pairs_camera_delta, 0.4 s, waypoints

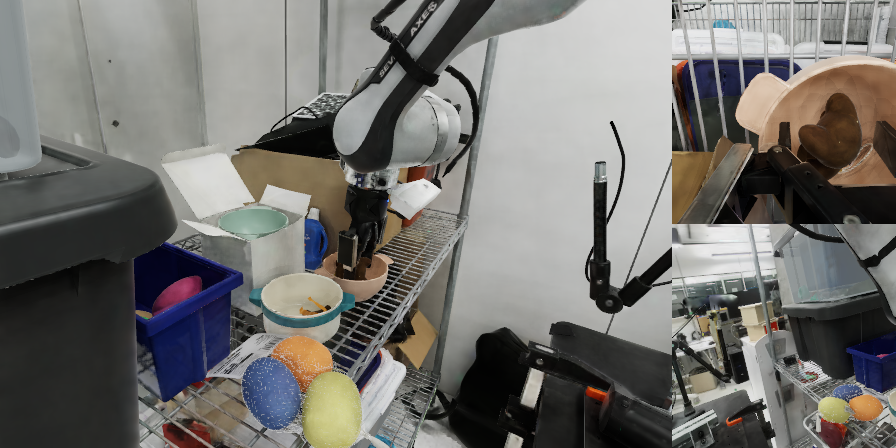R 40 85 695, -10 92 39, -49 29 -82, 64. Camera 371, 4 -93 -37

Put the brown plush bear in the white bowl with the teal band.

position x=-2 y=+8 z=+5 rotation rx=+0.2 ry=-0.3 rz=+0.1 grip=+1
